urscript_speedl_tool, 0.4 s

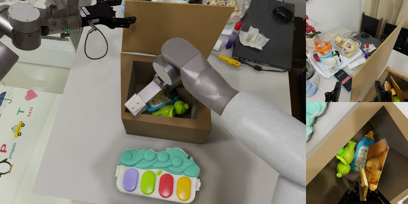R 40 736 354, -3 98 18, -62 -16 77, 10. L -78 529 500, 78 38 51, 55 0 -84, 69. Camera 927, 0 92 40, 100 0 0

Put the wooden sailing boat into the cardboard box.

speedl(in_tool([0.009, -0.018, 0.119, 0.00, -0.01, 0.00]), a=5) # right
rq_move(255) # right
speedl(in_tool([0.000, 0.000, 0.000, 0.00, 0.00, 0.00]), a=5) # left
rq_move(0) # left
